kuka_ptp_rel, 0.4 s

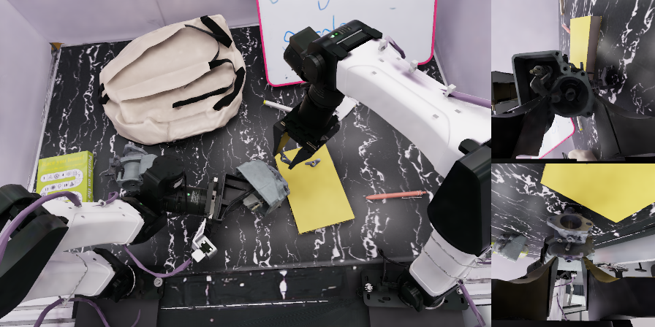R joints 32 109 94 -78 -18 74, 246 -55 149, -20 22 -96, -67 -74 -4, 37. L joints -35 88 13 43 58 109, 181 30 82, -9 -96 -27, -11 28 -95, 62. Camera 9 -19 717, 36 8 -93, 2 -100 -8

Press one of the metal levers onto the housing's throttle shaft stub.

R: PTP_REL {A1 1.78, A2 -1.00, A3 -4.37, A4 3.89, A5 -0.94, A6 0.74}
R: GRIP(0.0)
L: PTP_REL {A1 -0.11, A2 0.29, A3 -0.23, A4 1.56, A5 0.18, A6 -0.37}
L: GRIP(21.3)
